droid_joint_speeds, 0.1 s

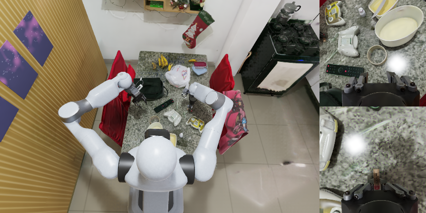R joints 44 70 -126 64 80 -33 -45, 570 -277 15, -2 -4 -100, 88 -47 0, 14. L joints -39 -43 71 -90 -23 -8 74, 483 106 210, -8 -36 -93, -68 70 -21, 44. Camera -154 -4 1306, 50 -1 -86, 2 -100 2

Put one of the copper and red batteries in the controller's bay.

[0.41, -0.01, -0.05, 0.21, -0.11, -0.03, -0.22, 0.90, 0.00, 0.00, 0.00, 0.00, 0.00, 0.00, 0.00, 0.50]
